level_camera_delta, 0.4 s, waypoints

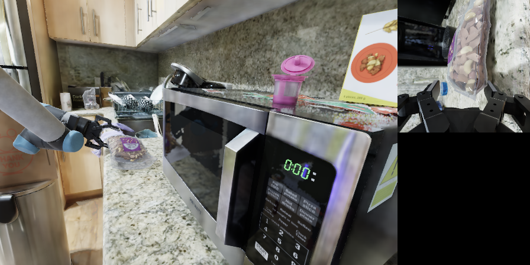R -345 263 778, 92 36 14, -33 92 -20, 67. Camera 322, 2 27 96, 100 -6 0

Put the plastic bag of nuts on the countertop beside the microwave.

R471492496500500500499
